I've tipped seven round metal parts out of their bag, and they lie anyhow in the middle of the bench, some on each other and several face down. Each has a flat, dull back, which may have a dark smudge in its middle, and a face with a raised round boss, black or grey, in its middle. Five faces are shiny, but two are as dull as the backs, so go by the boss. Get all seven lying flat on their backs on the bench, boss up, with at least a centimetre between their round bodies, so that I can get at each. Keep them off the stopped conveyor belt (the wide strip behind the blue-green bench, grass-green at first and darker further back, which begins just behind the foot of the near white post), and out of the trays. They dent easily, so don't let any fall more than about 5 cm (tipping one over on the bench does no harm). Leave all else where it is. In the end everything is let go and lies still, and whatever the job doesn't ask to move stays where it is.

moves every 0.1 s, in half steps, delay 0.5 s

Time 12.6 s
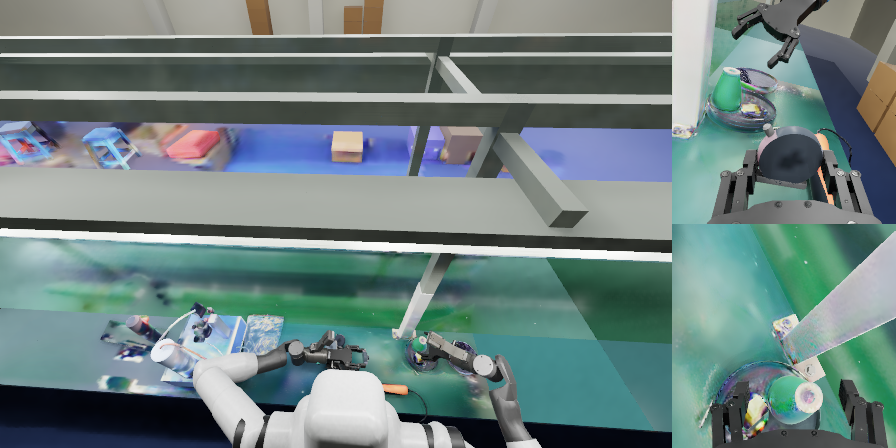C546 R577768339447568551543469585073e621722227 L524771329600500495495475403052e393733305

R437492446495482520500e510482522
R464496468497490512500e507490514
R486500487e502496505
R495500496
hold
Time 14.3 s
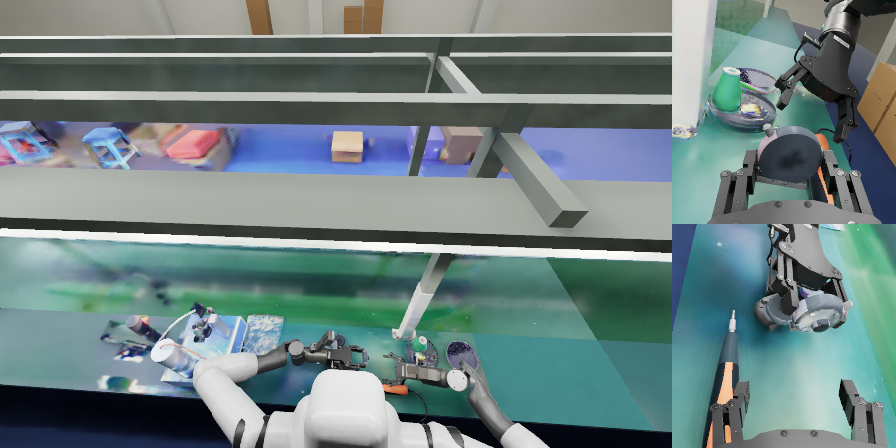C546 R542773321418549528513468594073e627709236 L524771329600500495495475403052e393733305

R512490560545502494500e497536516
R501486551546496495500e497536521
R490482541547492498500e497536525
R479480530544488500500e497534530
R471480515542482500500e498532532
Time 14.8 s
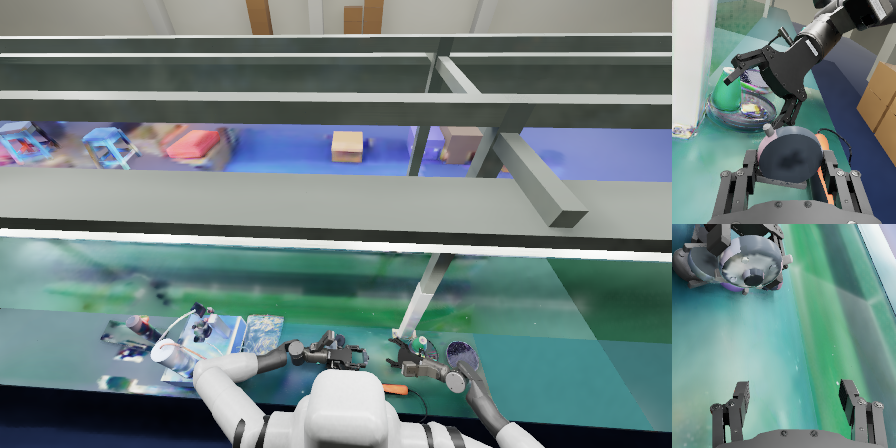C546 R548775338425541552516435575073e627716237 L524771329600500495495475403052e393733305

R463482503539478501500e499530535
R458486491537474502500e498526539
R455492479534472503500e499522541
R457496469528470502500e499516541
R460502462523468502500e499512539
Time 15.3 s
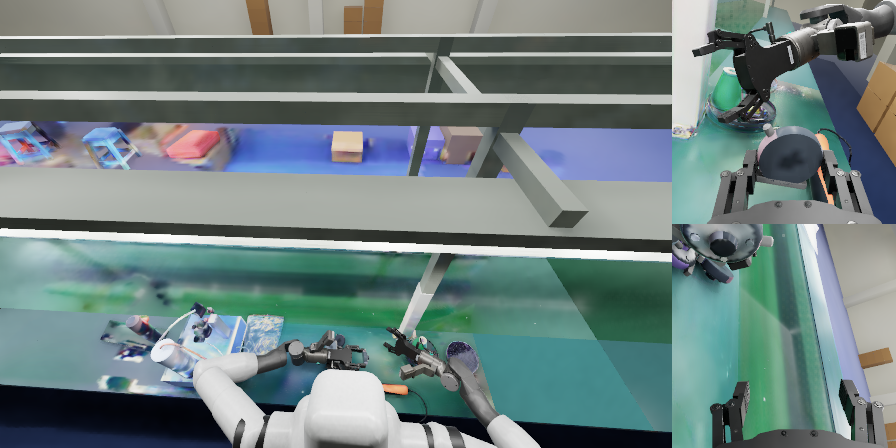C546 R546770349421519559510410541073e626725243 L524771329600500495495475403052e393733305

R467504461520468500500e499510539
R475510460516468499500e498506537
R481512460512472499500e499504535
R488514464508474497500e499500530
R493512468505478498500e499500526
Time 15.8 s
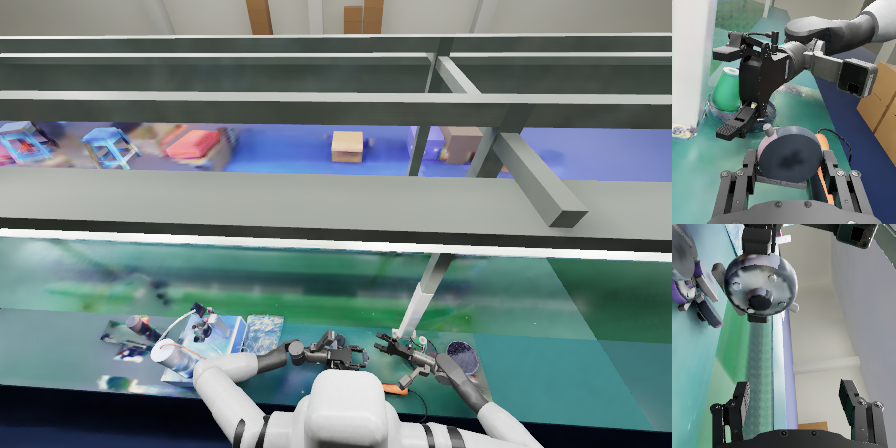C546 R535767343408501539504401513073e626730253 L524771329600500495495475403052e393733305

R496510476505484498500e499498522
R498508481503488499500e499498517
R500504491500492500500e499500511
Re499502506
hold
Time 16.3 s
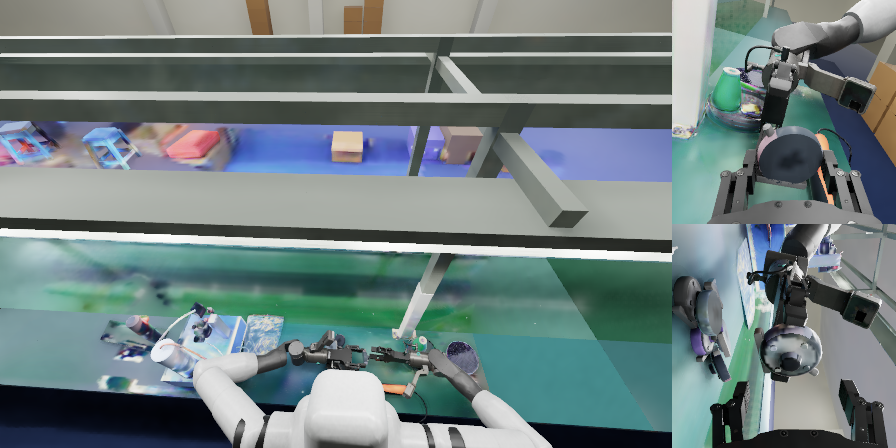C546 R529770331401499513501400502073e626731261 L524771329600500495495475403052e393733305

hold
hold
hold
hold
hold
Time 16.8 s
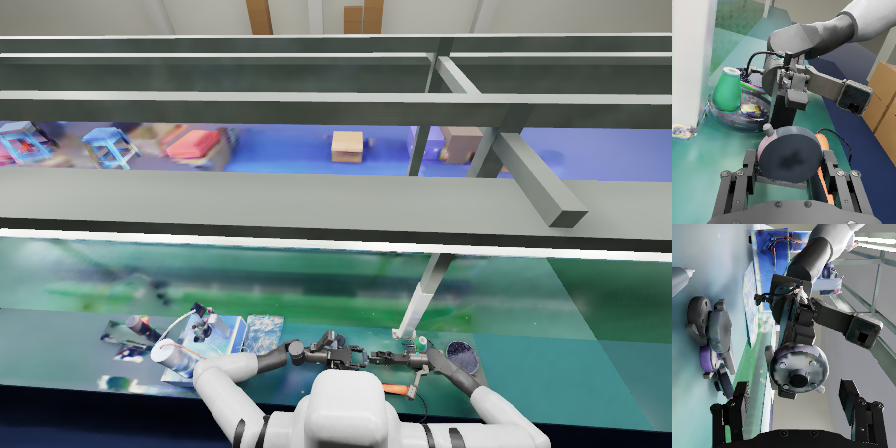C546 R529772328400500505500400500073e626731264 L524771329600500495495475403052e393733305

L504500502501502498490
L508502502499504497490
L511502505500508496490
L513504506500512496490
L509502509502506496490
L508502506501506498490
L511502501500508496490
L512502503500506496490
L510502502
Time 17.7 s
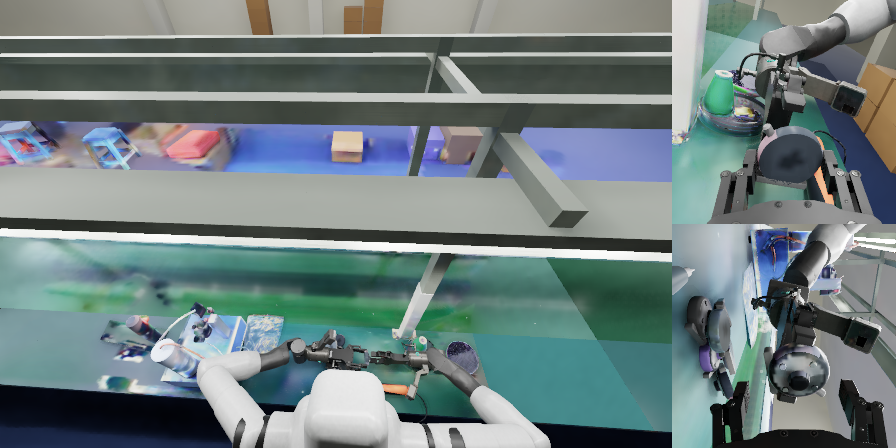C546 R529772328400500505500400500073e626731264 L526771329599498489489475404052e395735307

L510504502
L506504501
hold
hold
hold
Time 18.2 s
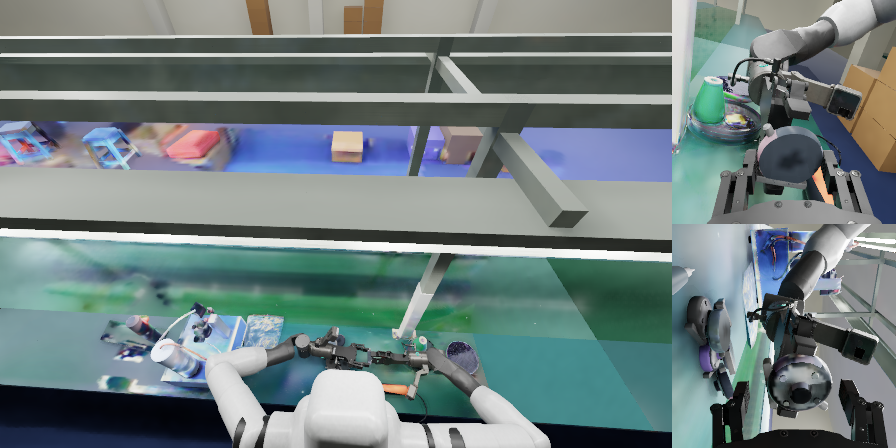C546 R529772328400500505500400500073e626731264 L529771329598495483482476405052e399737310

R500500500500500500460
R500500500500500500460
R500500500500500500460
R500502500501500498460
R500502500501500498460
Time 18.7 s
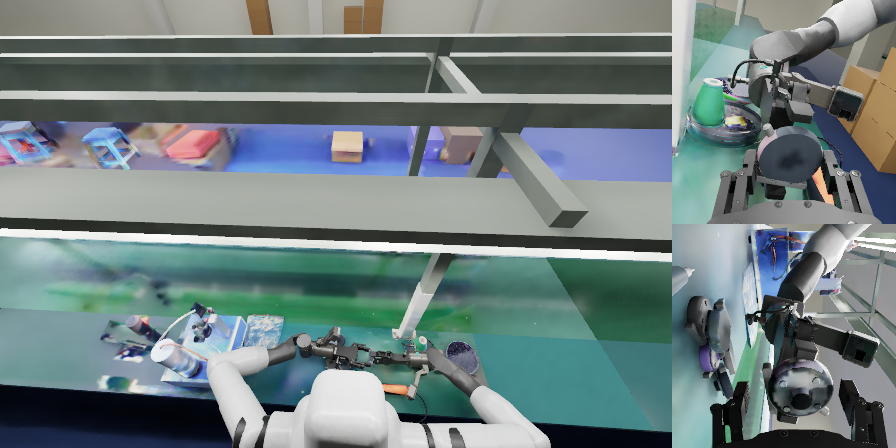C546 R529772328400500505500400500073e626731264 L530771330598494483482476405052e400738310

R500502500501500498460
hold
hold
hold
hold
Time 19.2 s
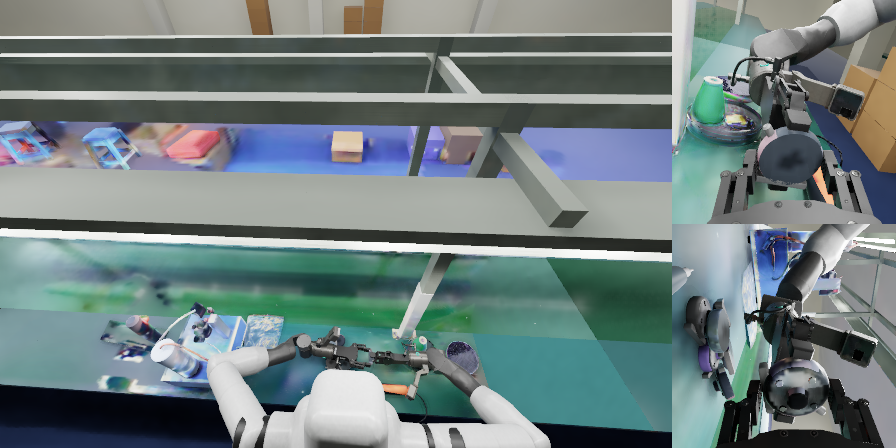C546 R529771328400500505500400500053e626731264 L530772330598495483483476405052e400738310

L500498500500500500514
L500498500500500500512
L500498500500500500510
R500496500
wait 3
R506504501 L495500502
